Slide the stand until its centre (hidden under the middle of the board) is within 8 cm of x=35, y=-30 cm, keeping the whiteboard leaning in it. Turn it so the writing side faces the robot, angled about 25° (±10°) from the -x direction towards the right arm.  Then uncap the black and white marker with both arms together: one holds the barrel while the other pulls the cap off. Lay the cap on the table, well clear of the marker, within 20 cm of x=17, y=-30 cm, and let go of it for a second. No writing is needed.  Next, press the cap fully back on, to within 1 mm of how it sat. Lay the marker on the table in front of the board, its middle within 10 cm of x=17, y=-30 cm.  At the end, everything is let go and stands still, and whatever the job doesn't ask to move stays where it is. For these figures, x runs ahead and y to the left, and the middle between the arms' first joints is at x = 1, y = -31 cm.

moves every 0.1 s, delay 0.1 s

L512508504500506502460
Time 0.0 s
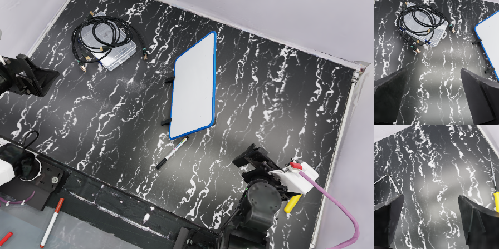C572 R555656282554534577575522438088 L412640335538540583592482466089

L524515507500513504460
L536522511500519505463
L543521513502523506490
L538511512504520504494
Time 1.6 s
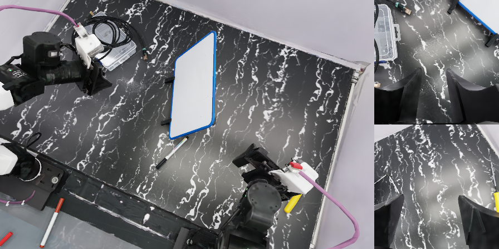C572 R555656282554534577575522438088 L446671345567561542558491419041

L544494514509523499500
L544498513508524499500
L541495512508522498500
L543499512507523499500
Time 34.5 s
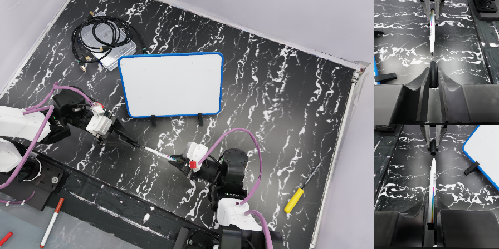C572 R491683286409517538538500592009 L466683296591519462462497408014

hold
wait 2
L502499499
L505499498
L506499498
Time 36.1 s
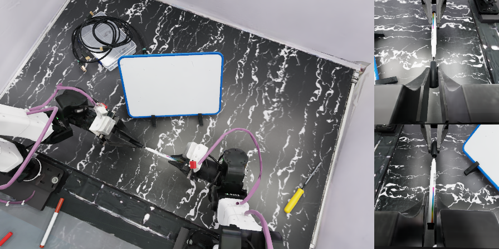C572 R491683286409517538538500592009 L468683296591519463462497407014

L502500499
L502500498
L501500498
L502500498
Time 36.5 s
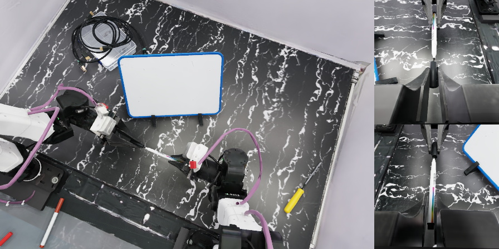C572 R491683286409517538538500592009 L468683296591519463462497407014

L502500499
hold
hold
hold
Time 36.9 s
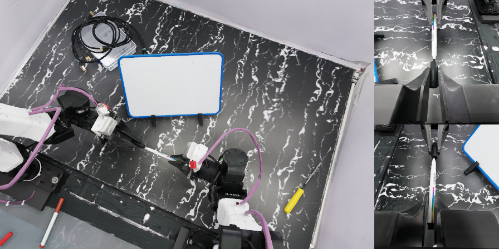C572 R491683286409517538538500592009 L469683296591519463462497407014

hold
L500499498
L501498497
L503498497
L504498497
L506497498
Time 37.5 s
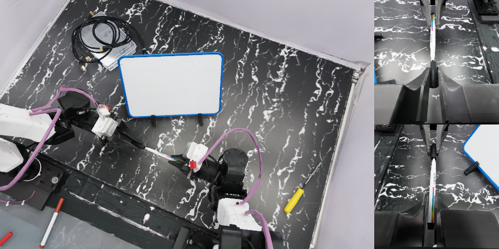C572 R491683286409517538538500592009 L469683295591519462462497408014

L507498499
L510498498
L512500496
L514500495
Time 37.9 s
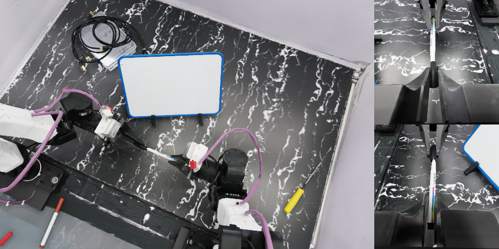C572 R491683286409517538538500592009 L472682294590519462462497408014

L515499495
R498498500502499500492 L515494494501501498490
R496495501503497500492 L515489493502502496490
R494493501505496501492 L515484493503503493490
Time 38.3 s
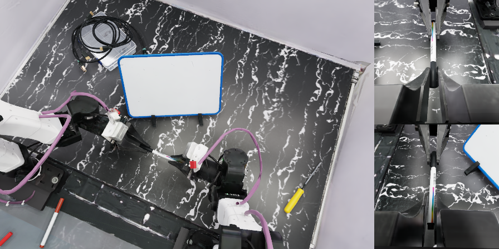C572 R491684285409517538538500592009 L476683292591520462462497407014

R492490501506494501492 L517478492505505491490
R492491502506495501492 L513480494504504491490
R492489502507495500492 L513478494505505491490
R492489502507495500492 L513478494505505491490
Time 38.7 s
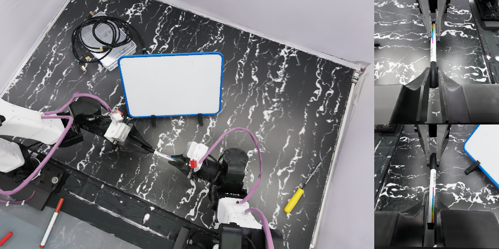C572 R491684286409517538538501592009 L477683292591520463462497407013

R492489502507495500492 L513478494505505491490
R494491501506496500492 L510482495504504492490
R495492501505497500492 L507485496503503494490
R497493501504497500492 L506488496502503495490
R497494501504498500492 L504490497502502495490
R498495501503499500492 L502492498502502496490
R500496500 L501495498501501497490
R501497500502500500492 L500497499501501498490
R501498500 L499498499
R500498500 L499498499
R500498500 L499498498
R500498500 L499498498
R500498500 L499497498
R499498499 L499497498
R499498499 L499498498
R499498499 L499498498
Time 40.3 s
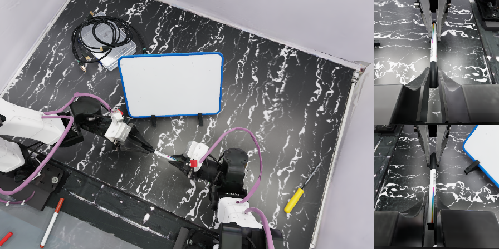C572 R491684286409517538539502592009 L477683292591520463463497407013

R500498500 L499498498
L499498499
L499499499
hold
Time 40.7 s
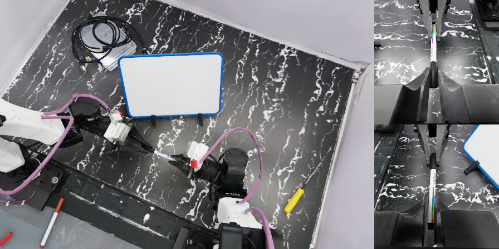C572 R491684286409517538538501592009 L477683292591519463463498407013

L499500498
L499500498
L499500498
R500500499500500500533 L499500498
R500500499500500500533 L499500498
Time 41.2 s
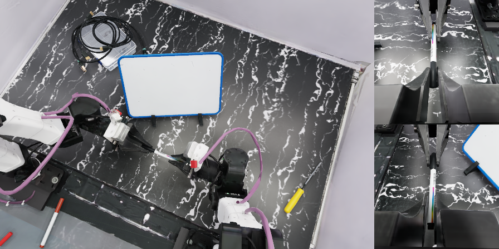C572 R491684286409517538538501592010 L477683292591519463463498407013

R500500499500500500528
L499503501
R500501498 L500503502499498503490
R500501498 L500503502499498503490
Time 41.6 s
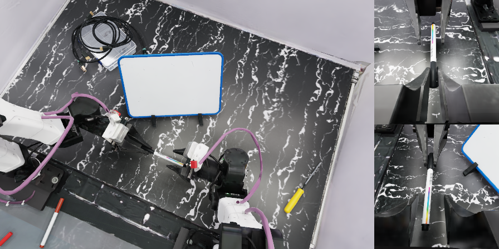C572 R491683286409516538538499592040 L477682291590518461460499408013

R500501498 L500503502499498503490
R508496494498500499500 L494515505499498502490
R516490491497500498500 L488527509
R525482488497500497500 L484536510
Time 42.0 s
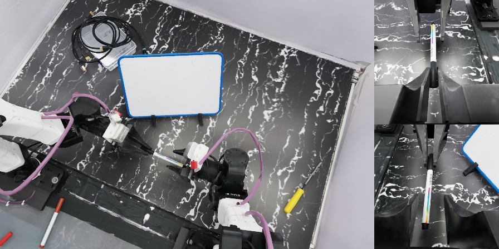C572 R492683285409517538539499592040 L476683291590519460460497408013

R528478488497499496500 L481541510
R526483483493498497500 L488528507502500497490
R523488476490497498500 L494515505504501494490
R515492476490497500500 L499509503505501493490
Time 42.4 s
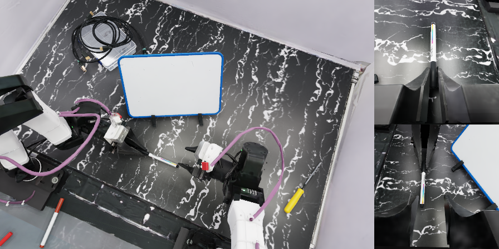C572 R500676286411521541541493591040 L471697293590523462463491407013

R508493479492497502500 L499509503505501494490
R501495482493497504500 L499507503504501496490
R495498484494497505500 L498504502503501497490
R496497491496498505500 L498501503502500498528
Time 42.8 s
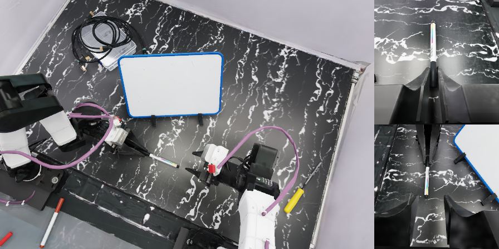C572 R504675282412526539539495592040 L471699293590520462462495408014

R498495497497499504500 L498502502501500498528
R499495500498499504500 L497502502500500499525
R500494501499500504500 L497503502
R500495501 L497503501
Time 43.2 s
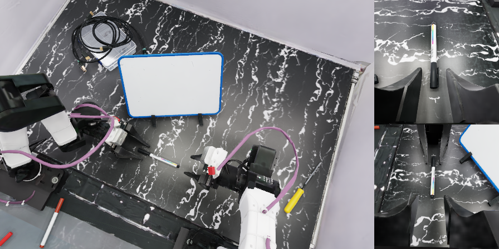C572 R504675280411526537538498593040 L471699293591519462462497408040

R499497500 L498502500
L498502499
L498489500
L498478500
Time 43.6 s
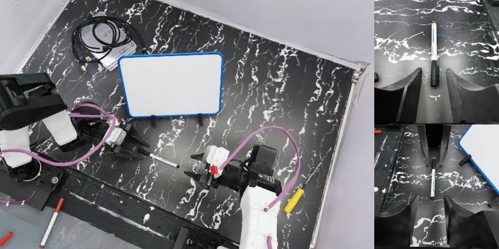C572 R503674280410523537538499593040 L471699294591519462462497408040

L493469502
L491466504
L487477504499500503500
L486489501497501506500
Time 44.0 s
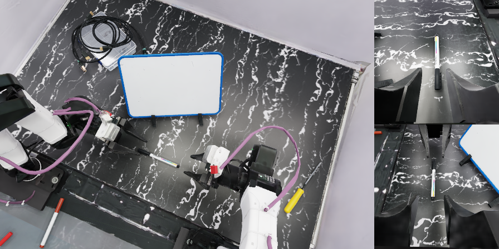C572 R503674280410523537538500592040 L470688296592515463462502407040

L486496498496501507500
L487498497496501506500
L489498498496501505500
R500502499 L491498498497501504500
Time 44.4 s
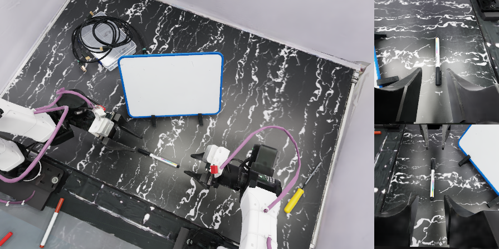C572 R504673281410523537538499592040 L467684297591517463462501407040

R500502499 L492497498497501504500
R500502499 L492495498498501503500
R500502499 L493494499498501503500
R500502499 L495496499
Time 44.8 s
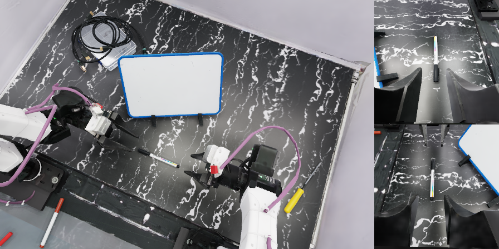C572 R504673281410523537538499592040 L465683297591518463462499407040

R500502499 L497498498
R500502499
hold
L501497500
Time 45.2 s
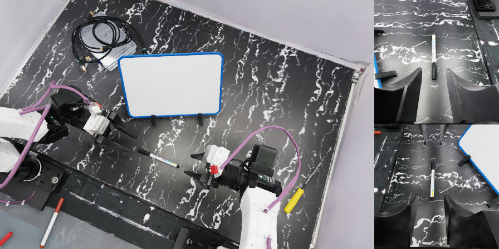C572 R504673281410523537538499592040 L464683296590519462462497408040

L501496501
L502496501
L502496501
L502497502
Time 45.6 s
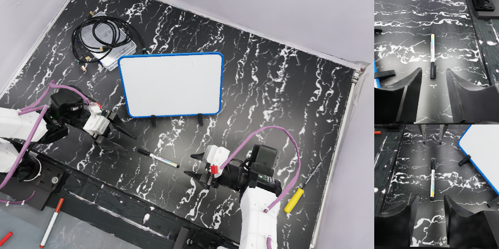C572 R504673281410523537538499592040 L464683296590520462462496408040

L502498501
L501498501
hold
hold
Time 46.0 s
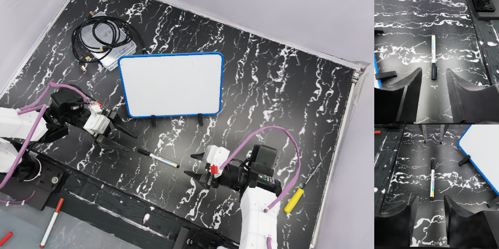C572 R504673281410523537538499592040 L464682296590519462462496408040

hold
hold
hold
hold
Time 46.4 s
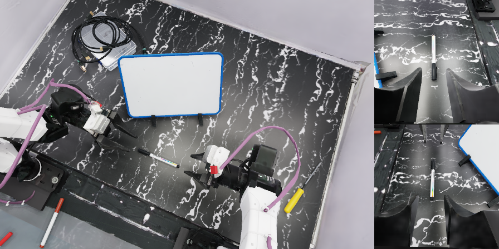C572 R504674281410523537538499592040 L464682297590519462461496408040

hold
hold
hold
hold
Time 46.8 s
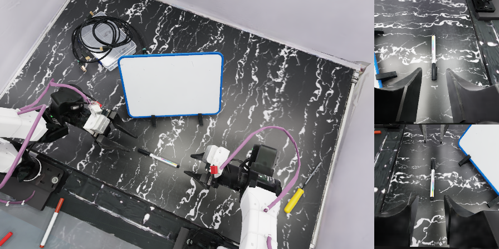C572 R504674281410523537538499592040 L464682297590519462461496408040

hold
hold
hold
hold
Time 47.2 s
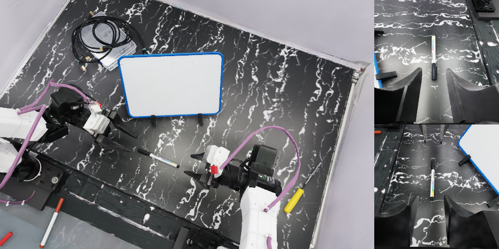C572 R504674281410523537538499592040 L464682297590519462461497408040

done
